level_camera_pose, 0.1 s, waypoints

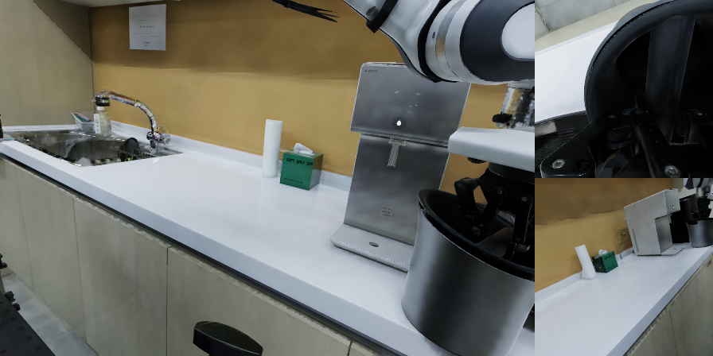R 338 175 354, 11 99 10, -60 -2 80, 28. Camera 310, 3 28 96, 99 -11 0
R584544338511599510440498580028

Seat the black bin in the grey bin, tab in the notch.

R586547337513599510441500581050
